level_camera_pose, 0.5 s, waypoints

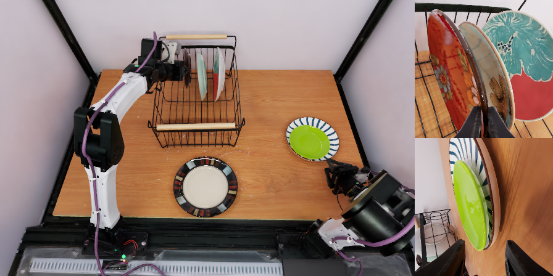R 418 804 374, -21 46 86, 3 88 -47, 33. L -91 653 696, 56 54 63, 83 -36 -42, 4. Camera 851, -1 85 52, 100 1 0
R604701343479546586503588453033 L477663424556554563583464458004

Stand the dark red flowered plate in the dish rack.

R604706351483546587509589455034 L477678425553560560584465460000
